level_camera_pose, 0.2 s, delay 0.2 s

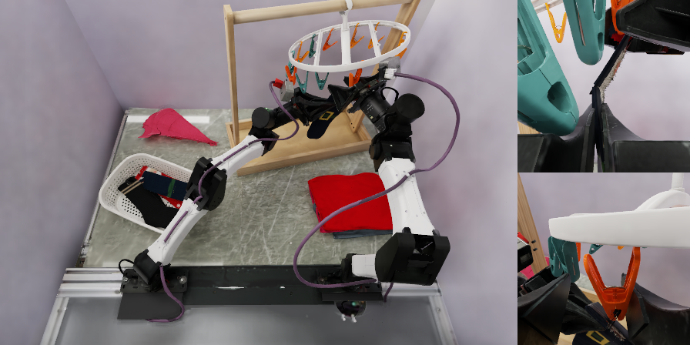R 229 508 594, -56 -21 80, 82 1 57, 53. L 222 591 605, 81 -58 3, 3 0 -100, 7. Camera 957, 2 85 52, 100 -2 0
R557627398444479580582501557053 L555648401581442503503500400007

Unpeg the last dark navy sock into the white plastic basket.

R563621397452473583586501550052 L556647401582442502503500400000
